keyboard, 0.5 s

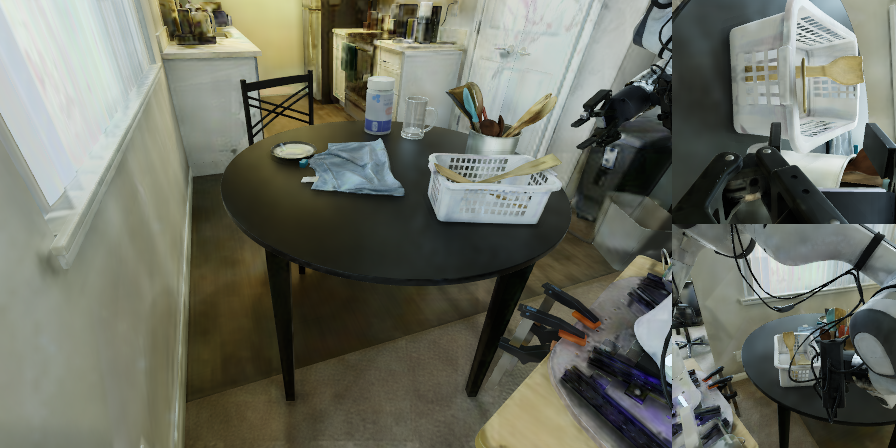R 618 281 830, -82 51 -27, -54 -84 6, 61. Camera 469, 1 56 83, 100 -1 0

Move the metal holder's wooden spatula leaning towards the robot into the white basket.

> a1 f1 s1
